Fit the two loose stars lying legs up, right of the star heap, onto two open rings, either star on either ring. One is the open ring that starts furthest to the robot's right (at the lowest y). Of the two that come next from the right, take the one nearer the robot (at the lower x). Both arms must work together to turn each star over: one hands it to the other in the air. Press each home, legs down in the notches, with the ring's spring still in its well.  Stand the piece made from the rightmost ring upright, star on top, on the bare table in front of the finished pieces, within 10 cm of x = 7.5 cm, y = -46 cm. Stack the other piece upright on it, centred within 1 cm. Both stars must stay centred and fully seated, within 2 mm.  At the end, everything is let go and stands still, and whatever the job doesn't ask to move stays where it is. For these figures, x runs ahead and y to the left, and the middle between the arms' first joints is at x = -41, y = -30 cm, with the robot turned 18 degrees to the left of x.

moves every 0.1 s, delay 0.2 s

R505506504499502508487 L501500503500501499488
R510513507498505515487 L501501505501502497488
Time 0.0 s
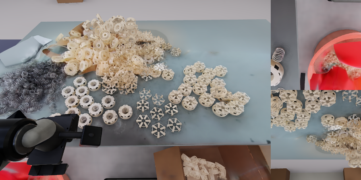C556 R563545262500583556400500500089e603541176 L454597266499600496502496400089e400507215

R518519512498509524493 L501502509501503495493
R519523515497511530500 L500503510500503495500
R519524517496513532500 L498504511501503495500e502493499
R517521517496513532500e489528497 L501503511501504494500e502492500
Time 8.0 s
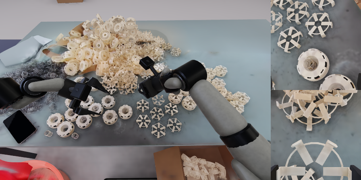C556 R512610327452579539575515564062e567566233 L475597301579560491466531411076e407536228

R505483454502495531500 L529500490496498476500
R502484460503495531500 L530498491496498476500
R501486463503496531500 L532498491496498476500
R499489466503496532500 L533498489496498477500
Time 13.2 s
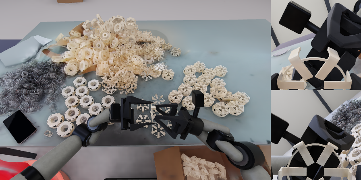C556 R518591291406486530516561578074e575582189 L515593290598482493500534406062e429569226

R518506517508486472500 L457511514513507531500
R512507516508486472500 L461512512512507531500
R510509516508486472500 L468509509511509529500
R510509518509486473500 L470509509511509529500
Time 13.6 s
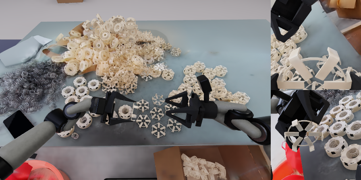C556 R526593296402516514520547586074e586572201 L499598294597517485479543412062e420558229

R509508518509486473500 L473511507511508530500
R508508519509487473500 L473511507512508530500
R507509520509487473500 L474510508512508529500
R506510521509487473500 L475510509512508529500
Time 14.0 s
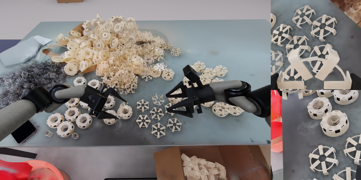C556 R529598302414551499516530594074e591561215 L488602298580557480451542423062e415546233

R502511522509486474500 L477511507511508529500
R500511523509485475500 L478512507511508529500
R499514524509486474500 L480515507511508529500
R498515524509486474500 L482517506512508529500
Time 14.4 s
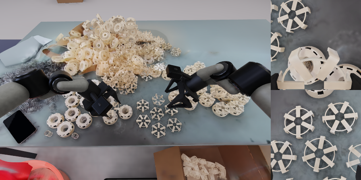C556 R531604309440580492506514599074e588551228 L480608301548586485429529436062e413538236

R495518524508486475500 L488519504510507526500
R495522525509486475500 L495519503508507521500
R494526522508487478500e468492524 L499518502506504514500
R492528519506489481500e467495521 L500517501504502508500
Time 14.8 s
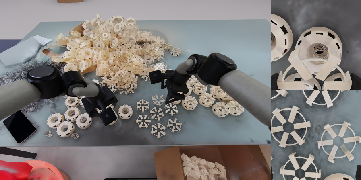C556 R532613319476597493490504599074e579547239 L472616303511599496416507446062e415535238

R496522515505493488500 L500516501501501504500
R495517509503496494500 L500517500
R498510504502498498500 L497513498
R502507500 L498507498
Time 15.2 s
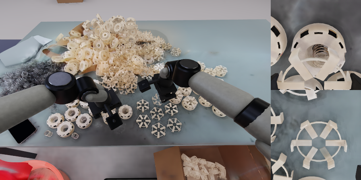C556 R530623325498600498478501597074e568546246 L473621304500600501414501449062e418537239

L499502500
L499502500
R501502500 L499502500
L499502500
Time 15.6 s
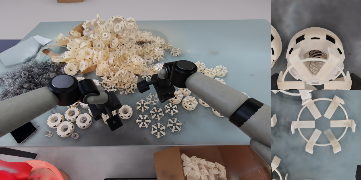C556 R529624326499600499477501597074e566546247 L472623303500600500414500449062e419538239

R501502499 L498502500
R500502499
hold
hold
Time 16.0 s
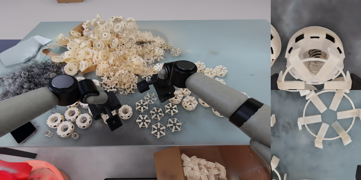C556 R529624326499600500477500597074e566546247 L472624303500600500414500449062e419538239

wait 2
R492504502500496499505 L501504499
R482507505500491499505 L502507498
R476507505500490501500 L502508498
R474503506500491502500 L501507500
R482502506500493501500 L500505501
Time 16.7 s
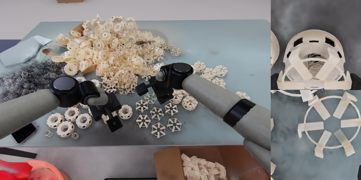C556 R527628326501600499469501595078e563547248 L472626303500600500414500449062e419539239

R491498506 L501502500
R496498506 L501503501
R499501506 L500504501
R500502504 L500504500
